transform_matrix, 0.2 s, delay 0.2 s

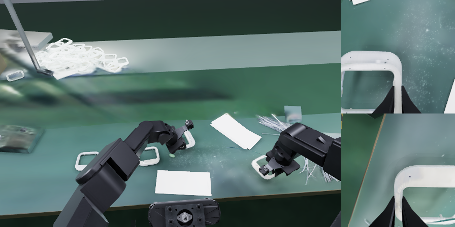R 435 -403 47, -1 -1 -100, 91 43 -1, 8. L 588 -67 52, 19 -56 -81, -95 -31 -1, 9. Camera -46 25 858, 72 -5 -69, -7 -100 -1
right matrix: -0.425 0.905 -0.006 0.435 0.905 0.425 -0.005 -0.403 -0.002 -0.008 -1.000 0.047; gripper: 0.008
left matrix: 0.242 -0.952 0.188 0.588 -0.773 -0.306 -0.555 -0.067 0.586 -0.010 -0.810 0.052; gripper: 0.009

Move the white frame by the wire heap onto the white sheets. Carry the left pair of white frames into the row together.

right matrix: -0.758 0.652 -0.003 0.492 0.652 0.758 0.000 -0.355 0.002 -0.002 -1.000 0.048; gripper: 0.000
left matrix: 0.610 -0.712 0.348 0.587 -0.621 -0.702 -0.348 0.027 0.492 -0.004 -0.871 0.053; gripper: 0.000
